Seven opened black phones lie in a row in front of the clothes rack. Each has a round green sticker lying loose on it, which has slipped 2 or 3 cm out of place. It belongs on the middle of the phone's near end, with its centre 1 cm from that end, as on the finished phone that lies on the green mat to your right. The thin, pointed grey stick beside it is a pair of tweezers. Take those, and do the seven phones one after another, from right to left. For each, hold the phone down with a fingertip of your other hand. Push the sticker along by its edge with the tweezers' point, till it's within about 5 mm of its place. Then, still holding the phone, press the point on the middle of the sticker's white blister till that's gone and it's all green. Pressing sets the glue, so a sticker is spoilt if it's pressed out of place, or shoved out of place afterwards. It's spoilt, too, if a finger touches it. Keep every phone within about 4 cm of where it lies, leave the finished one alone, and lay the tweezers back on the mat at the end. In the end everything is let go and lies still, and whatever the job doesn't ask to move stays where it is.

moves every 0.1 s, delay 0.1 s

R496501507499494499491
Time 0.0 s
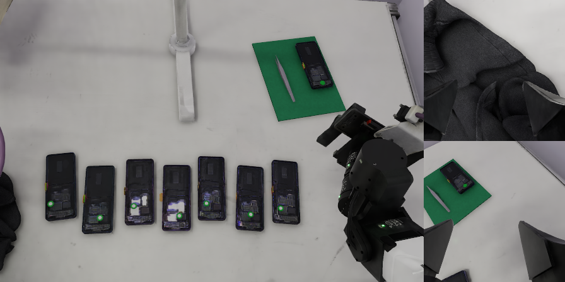C563 R584648335541524588587517454086 L408666317495563578596523487087

R492501514498487497491
R485502527498483496486
R482497538500482496491
R477489546503482496494
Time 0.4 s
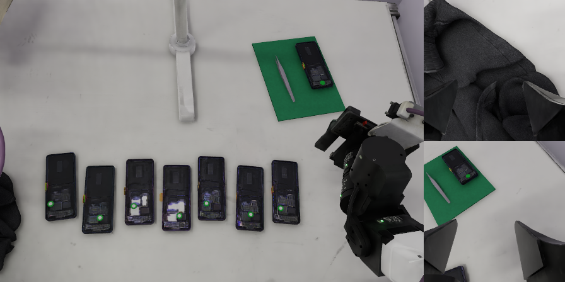C563 R582653337533531589592513462073 L408666317495563578596523487087

R475478554507482497491
R475472556509483497491
R478473555509484497494
R478478553508484497491
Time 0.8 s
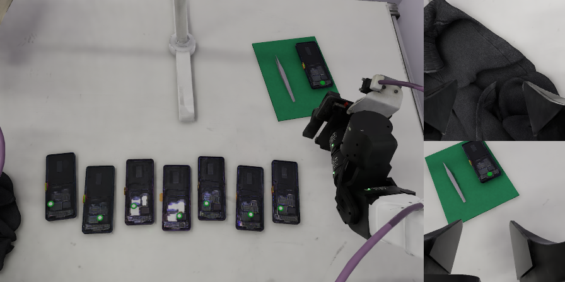C563 R575656349518535592597509478062 L408666317495563578596523487087

R479481552507484497491
R479483551507484497493
R479485552507484496491
R479486552507484496492
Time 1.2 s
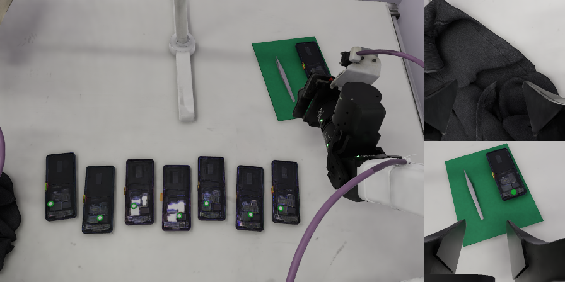C563 R568658362504536593599508493052 L408666317495563578596523487087

R480487551506484496494
R482489547506485497491
R486491541506487497491
R489494533505489497494
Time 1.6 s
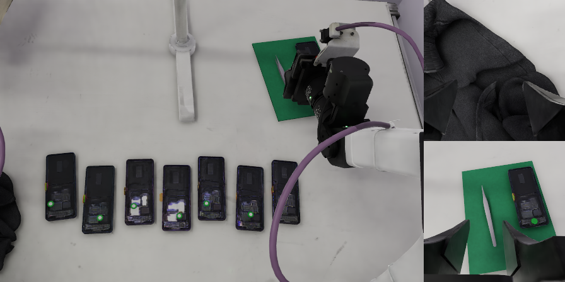C563 R561660375491536593600506507040 L408666317495563578596523487087

R491495528504491497500
R493492526505492497500
R496489524505493498500
R499489519505495498500
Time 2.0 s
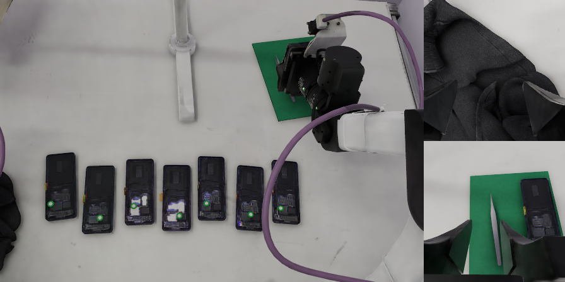C563 R557663381483537591599505516037 L408666317495563578596523487087

R501491515504495498491
R502493514504494497491
R501495515503492497493
R501496515503491497500
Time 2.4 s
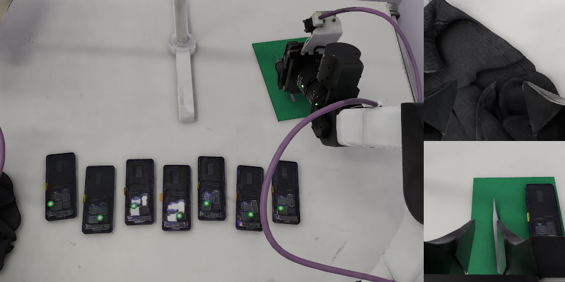C563 R557664382479537590598504521028 L408666317495563578596523487087

R501496514503491497500
R501493512504493498500
R501490511504495498500
R502488511505497499500
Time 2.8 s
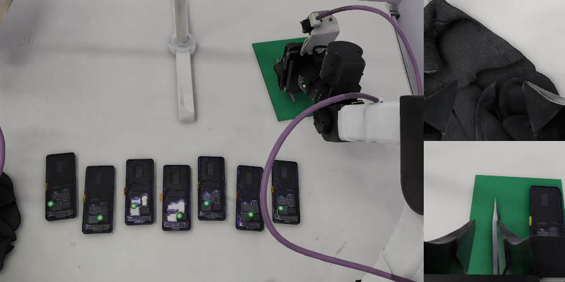C563 R556666383473539588596503528028 L408666317495563578596523487087

R503487512505498499500
R504486512505499499500
R504486512505500499500
R504488511504500499500
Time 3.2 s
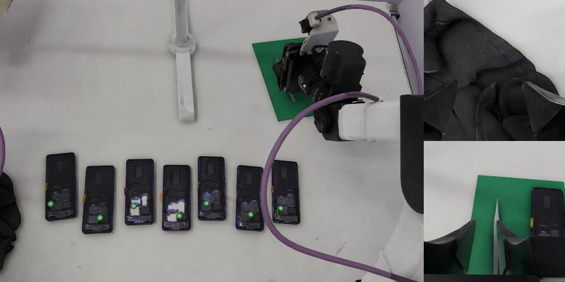C563 R556666384471538588595503530028 L408666317495563578596523487087

R502493506
R501498503
hold
hold
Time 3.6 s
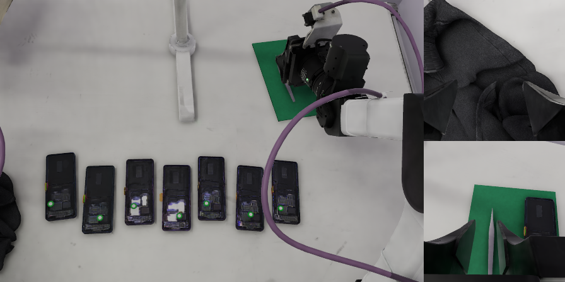C563 R557663386471536589595501530028 L408666317495563578596523487087

hold
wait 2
R502506502
R504513503
R504519503
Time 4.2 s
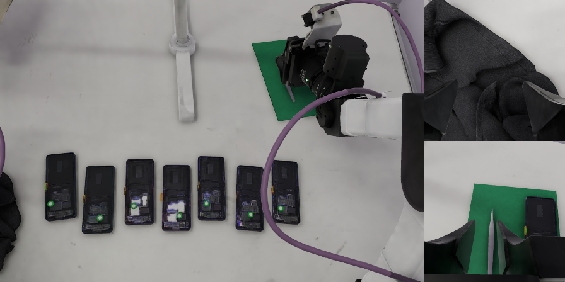C563 R557664386471536589595501530028 L408666317495563578596523487087

R503519503
R501513503
R500505503504499500500
R500502503504499500500
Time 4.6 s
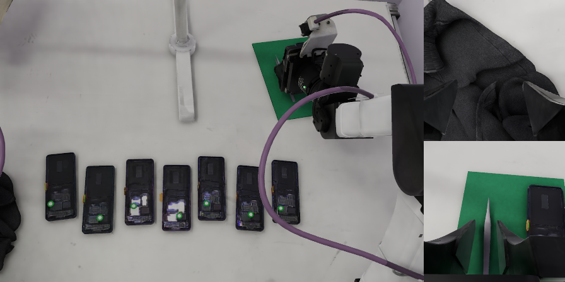C563 R558672387472539588595502530028 L408666317495563578596523487087

R500502503504499500500
R500504502503499500500
R500506501
R500506501
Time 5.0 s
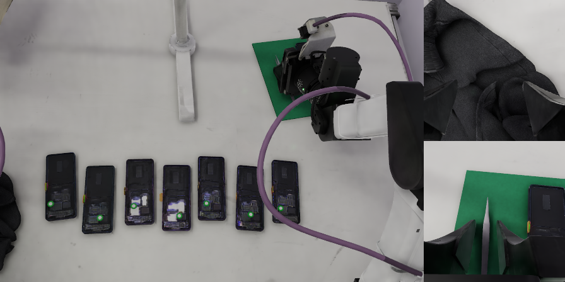C563 R558674387471537588595501531028 L408666317495563578596523487087

R500503501
R499503500
R499503499
R500502498
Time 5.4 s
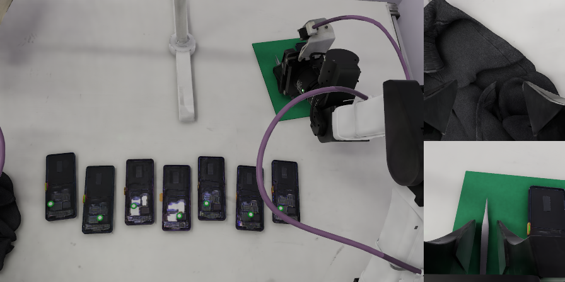C563 R558674388471536589595501531028 L408666317495563578596523487087

R500503498
R500503498
R500503498
R500503498
R500503497
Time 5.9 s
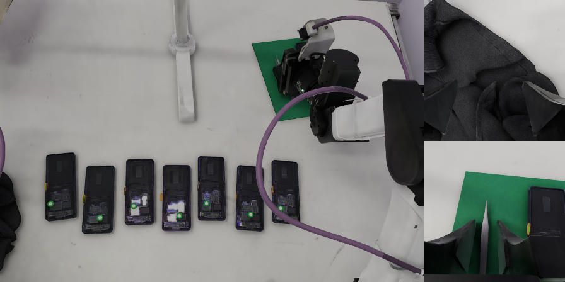C563 R558674388471535589595501531028 L408666317495563578596523487087

R500503497
R500503497
R500503497
R500503497
R500502497
R500502498
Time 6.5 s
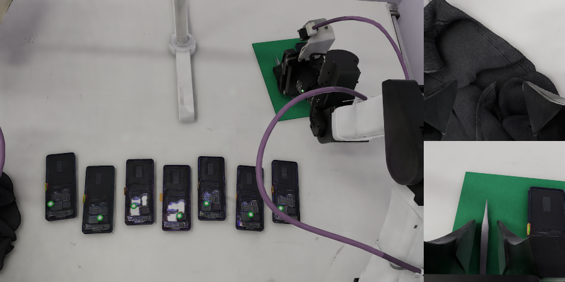C563 R558674388471535589595501531028 L408666317495563578596523487087

R500502498
R500502498
R500502498499500500472
R500502498499500500472
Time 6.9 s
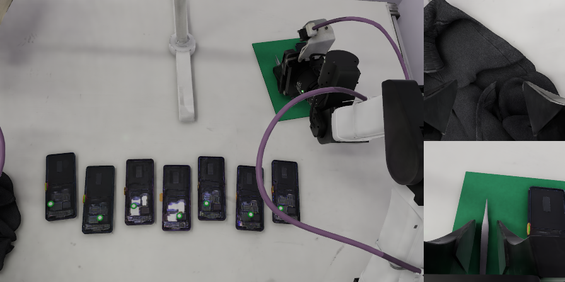C563 R558674388471535589595500531022 L408666317495563578596523487087

R499502498499500500483
R498502498499500501493
R498502498499500501493
R498502498499500501493
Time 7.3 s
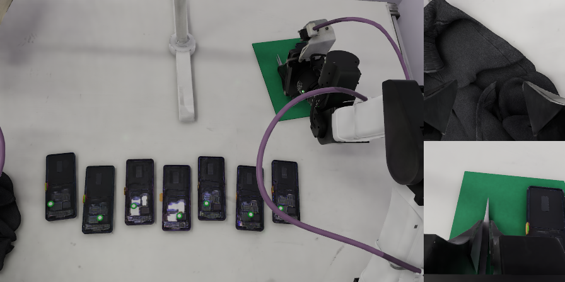C563 R559674388471534589595500531008 L408666317495563578596523487087

R498496499
R498489499
R499475499
R499462499
R498463500
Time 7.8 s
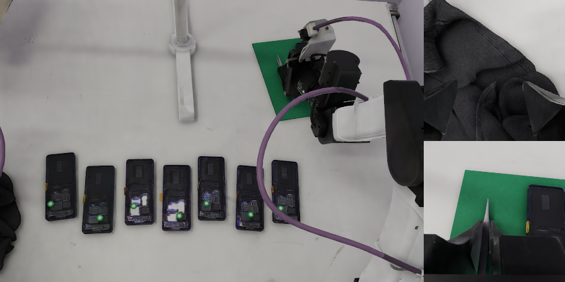C563 R559674387471537588595501531008 L408666317495563578596523487087

R498466503
R498474506504500501493
R498480506504500501493
R498479507505500501493
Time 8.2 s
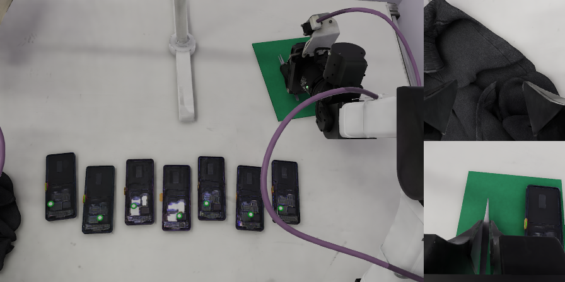C563 R559670385471540587595502531008 L408666317495563578596523487087

R498477509506500501493
R498477509506500501493
R498478508505500501493
R499481508505500500493
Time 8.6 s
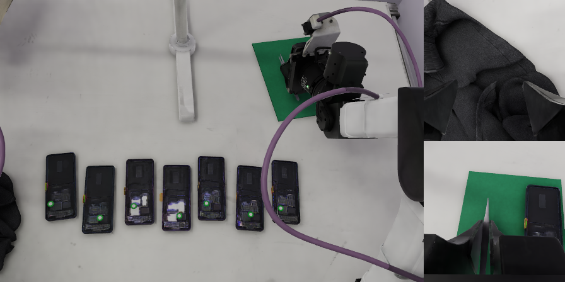C563 R559669386471539587595502531008 L408666317495563578596523487087

R499487507504500500493
R499494504
hold
hold
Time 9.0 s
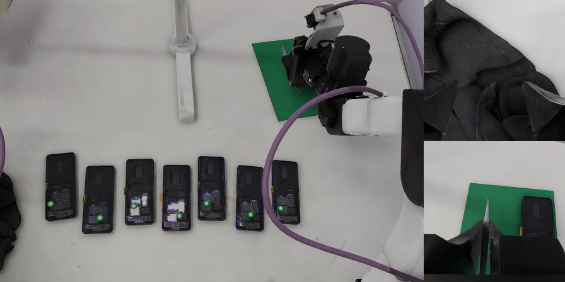C563 R558665387471536589595501531008 L408666317495563578596523487087

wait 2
R500499500498493498493 L500495500
R499497499496485496493 L501490500
R498492494494478495493 L508477501499502498500
R501491487493475493493 L514463504498504497500
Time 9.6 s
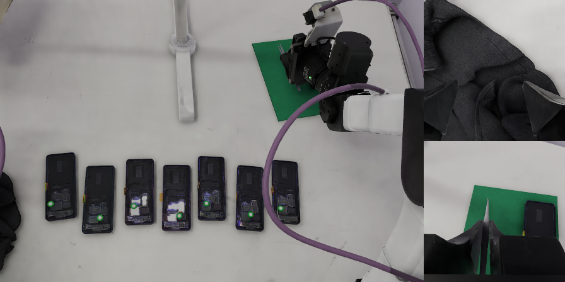C563 R557663388465536586593500537008 L409666316495564576597522487087

R502493477492476493493 L525455507498506495493
R498494471492477494493 L535458506496508492493
R495496467492478494493 L541470500492508490494
R496501472492483496493 L531482496492505492500
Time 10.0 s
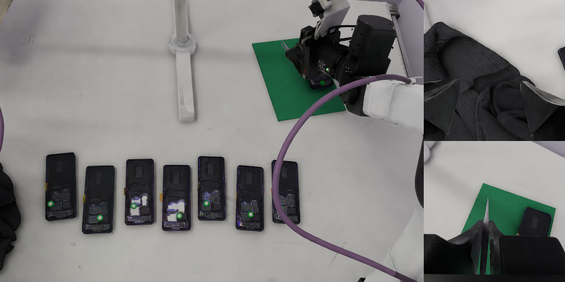C563 R558658385451541577583497555008 L416654319504565576596520479081

R498502471492484496493 L532486497491504491487
R500501469493484496493 L535488498491505491487
R501499465492483496493 L543484501491506490491
R501498470494486497493 L534484503494504492500
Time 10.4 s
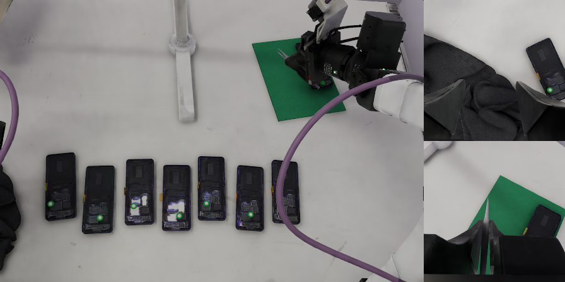C563 R556657379442547567575497567008 L427650318515570570595511469068

R500497470494485497493 L534485503494504492488
R499499467494484497493 L536488503493504492488
R499501463492482497493 L544487504492506491491
R500501467493485498493 L536487504495504492500
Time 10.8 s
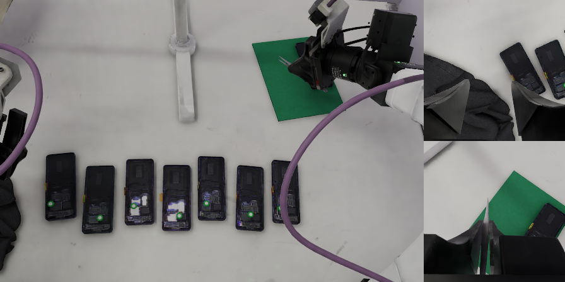C563 R556654372436551558565496576008 L438647319525574563592502461056

R499501465493485498493 L536487504495504491487
R499501463493484498493 L539488503495504490487
R498500459492482498493 L548487505494507489491
R499500465493485499493 L541488504495506490500
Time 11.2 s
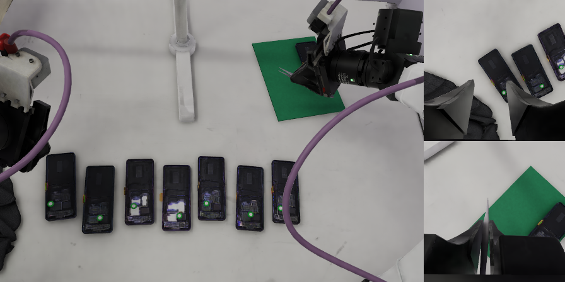C563 R556653366431555548555496584008 L449646320533576557590495456044

R499500463492485499493 L541488505494506490488
R498501460491484499493 L544489504494506489488
R498500457491483499493 L552489505493509488491
R498500462492486500493 L543490503495507490500
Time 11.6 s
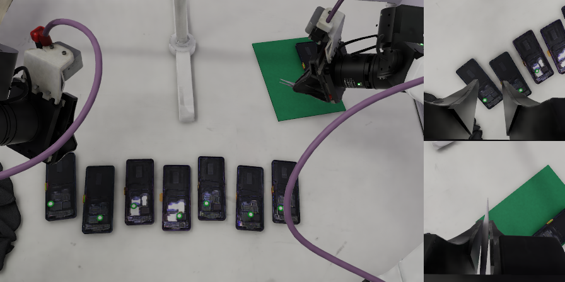C563 R556652359428559537543496590008 L460645321541577549586486450033

R497501459491485501493 L543489505495507489487
R497500458491485501493 L546487506496507488487
R497498456491483500493 L554487508495509487491
R497499461491486501493 L546488507496508488500
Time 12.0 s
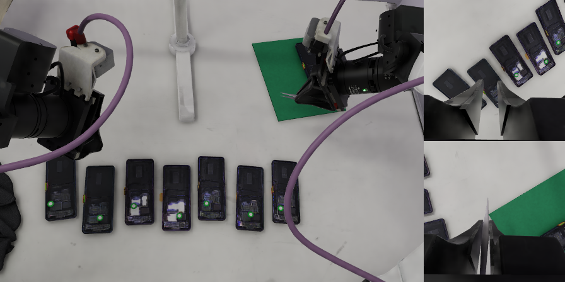C563 R556651352427563525531498595008 L471646321549577540581477446020

R497500459490486501493 L546489506496508488489
R497501457489485501493 L548488506496508487489
R497501454489484500493 L556488507496509486492
R498502459489486500493 L548488506497508488500
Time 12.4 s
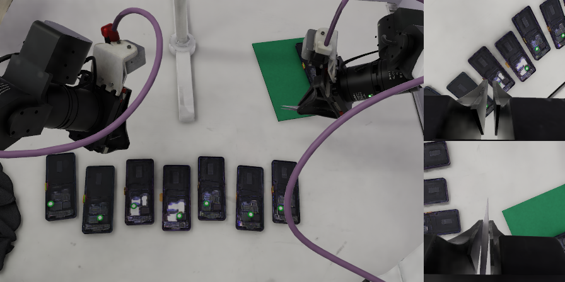C563 R555650345426565514518499598008 L483646322557576532575468442008

R498504457488486500493 L547490506496508488492
R498505456488485499493 L548489506495508487492
R497506452487483498493 L555490507495510486500
R497506458488486498493 L547491504496509488500
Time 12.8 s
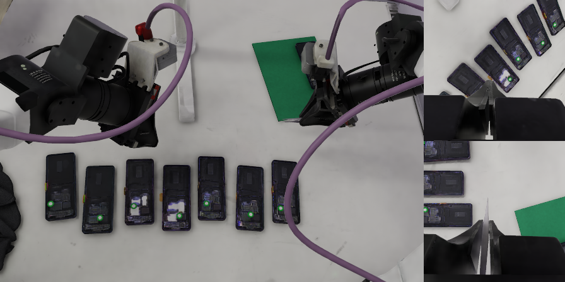C563 R556649338426567504506500600008 L495647324564573523568459439000

R498506457487486498493 L547492502495509488500
R497507455487485498493 L548491503495509487500
R497508451486483497493 L555492505494510486500
R497507455486486498493 L546493503495509488500
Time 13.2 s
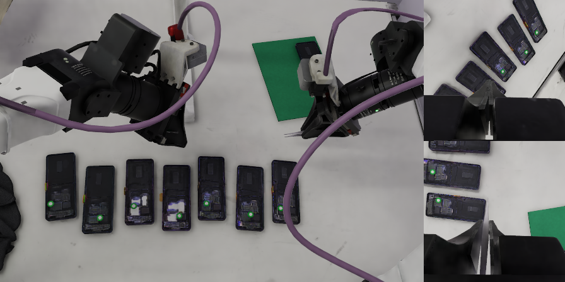C563 R556650332429570494494502600008 L507649325571569514560451437000

R497510452485485498493 L546495501494509488500
R497514450484485498493 L547494501494510487500
R497517446483483497493 L554494503494511486500
R498515450483486498493 L546495501495510488500
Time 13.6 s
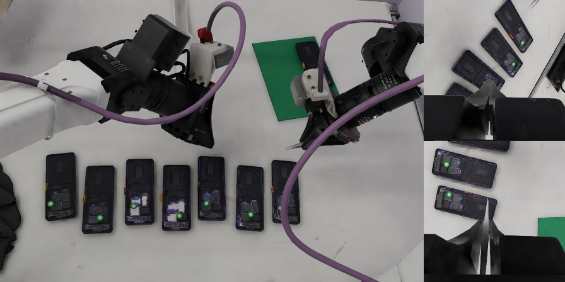C563 R555652326433573484481504598008 L519652326576564505552443436000

R499516454484486498493 L544498498494510488500
R500519458484487498493 L544498498494510487500
R500523457483486497493 L551499501493511486500
R499521460482489498493 L543499499494510488500
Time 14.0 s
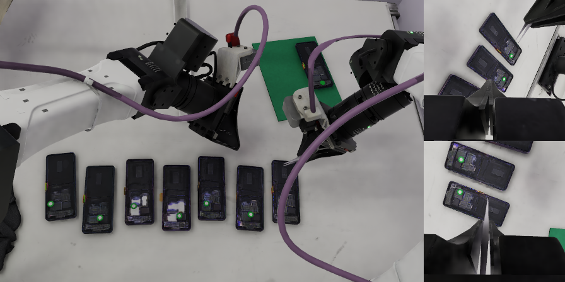C563 R555656321438575476470506595008 L530655327581558496543436436000

R500521464483492499493 L541503497494510489500
R501520468484495500493 L539505496495509490500
R500519469485497500493 L541506499496508490500
R500518471485498500493 L537506498496507491500
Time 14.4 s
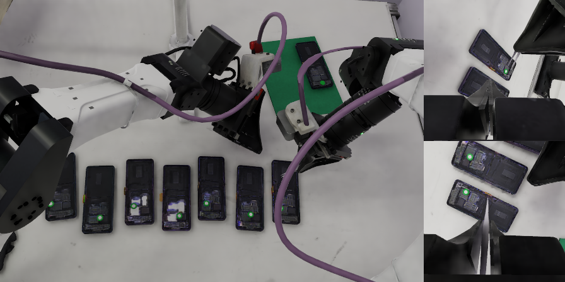C563 R555660318441575470464509593008 L541660329584553487534430437000

R499515472485498500493 L529508496497506493500
R499513473486498500493 L522505496498505494500
R499512472485498500493 L518502498499504494500
R499511471485498501493 L517501498500503494500
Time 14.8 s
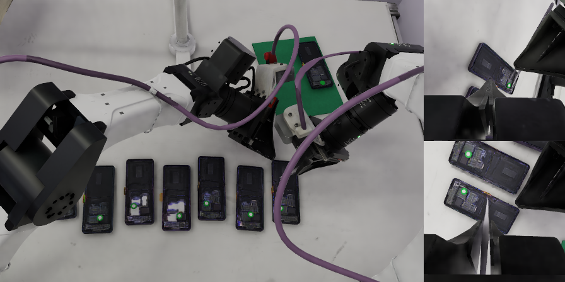C563 R555662319442576470464509593008 L548667328585550483531428438000

R499510471485498501493 L516500498500503495500
R499509470485498501493 L515499498500503495500
R499508470485499501493 L513496498500503495500
R499508470485499500493 L511496498500503496500
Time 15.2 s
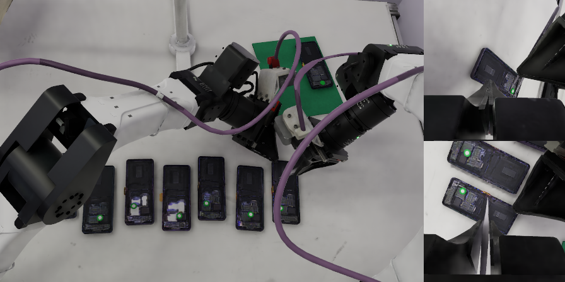C563 R555663319442576470464509593008 L550670329585549483530427438000

R499507471485499500493 L509498498500503496500
R499505474486499500493 L509500498500503496500
R499501479489499501493 L509500497500503496500
R499497484492499501493 L508498496499503496500
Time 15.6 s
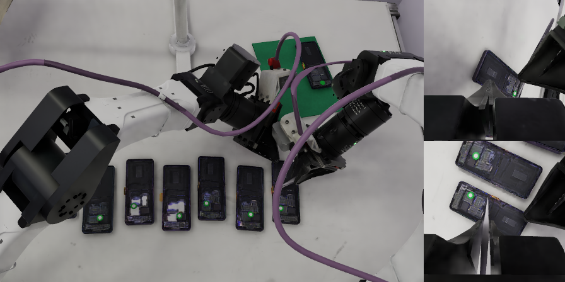C563 R555666315442573464463516592008 L551671329586549483529427438000

R500496490495499501493 L508496496499503496500
R499496495 L508494496499503496500
R499498498 L507495496499503496500
L507495495499503497500
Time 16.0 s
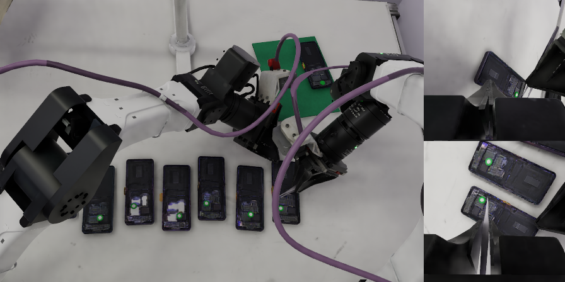C563 R555665311442571459462521590008 L551672329586549483529427438000

R499500502 L506495496499502497500
R499500503 L505495497
R499500503 L503495499
R499500503 L501497501
